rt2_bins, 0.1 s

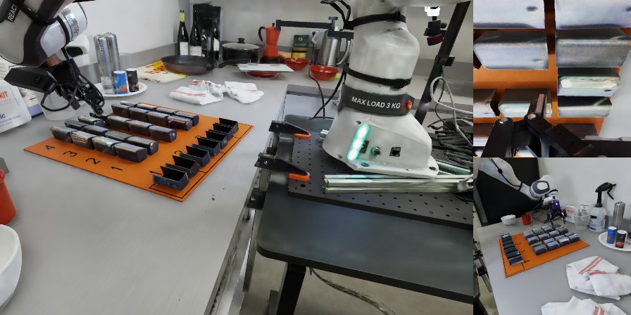R 712 22 57, -3 -37 -93, 99 -11 1, 87. Camera 94 594 350, 25 -83 -50, -95 -32 5

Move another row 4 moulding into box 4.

0 128 128 128 128 128 128 0
